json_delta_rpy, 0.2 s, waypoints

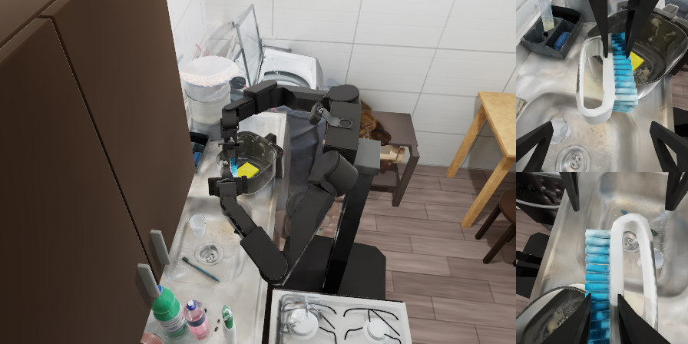R 520 60 350, -18 56 -81, 95 32 1, 25. L 504 170 355, 26 -73 -63, -95 -32 -1, 99. Base. Camera 156 1113 1470, 16 -67 -73, -97 -24 0

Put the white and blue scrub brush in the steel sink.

{"right": {"position": {"x": 0.2, "y": 0.7, "z": -1.2}, "rotation": {"roll": 0.0, "pitch": 0.3, "yaw": -0.1}, "grip": 0.00}, "left": {"position": {"x": 1.2, "y": -15.0, "z": -7.7}, "rotation": {"roll": -0.4, "pitch": 0.4, "yaw": 0.4}, "grip": 1.00}}
